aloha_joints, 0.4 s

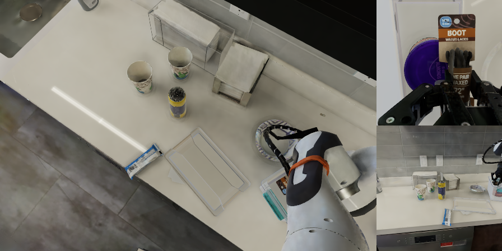R joints -2 19 -21 -116 22 131 4, 558 -194 96, 4 16 -99, 66 74 14, 28. Camera 298 95 959, 31 11 -94, 35 -94 1
[-0.036, 0.328, -0.368, -2.020, 0.381, 2.284, 0.068, 0.32]

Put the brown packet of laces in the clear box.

[-0.030, 0.311, -0.367, -2.051, 0.374, 2.319, 0.072, 0.47]
